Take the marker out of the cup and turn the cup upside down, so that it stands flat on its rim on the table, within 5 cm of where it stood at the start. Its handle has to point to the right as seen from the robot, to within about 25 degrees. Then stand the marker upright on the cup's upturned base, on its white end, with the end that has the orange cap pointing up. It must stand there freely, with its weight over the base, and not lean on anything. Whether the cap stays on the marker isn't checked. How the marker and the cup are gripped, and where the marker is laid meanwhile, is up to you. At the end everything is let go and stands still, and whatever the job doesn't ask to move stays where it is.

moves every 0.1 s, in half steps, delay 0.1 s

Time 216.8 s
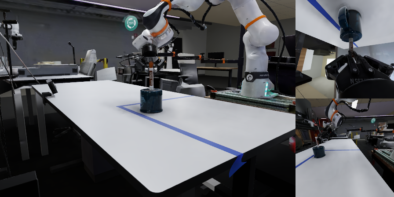C511 R504519460504556417600499504017e597413534

R500506500
R500506500
R500506500
R502506500
R502506500
R502506500
R502506500
R502506500
R502504500
R502502500
R502502502500500500528
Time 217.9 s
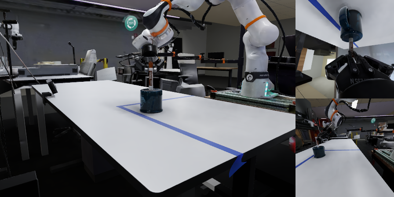C511 R503519460503556418600500503017e597413534

R502502502500500500528
R502502502500500500528
R504496500500498500518
R504488500498498500509
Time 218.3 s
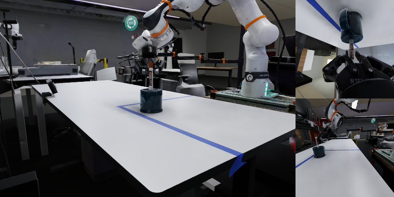C511 R503521460503557418600500503044e596414534

R504486500
R502486500
R502486500
R504486500
R506488500
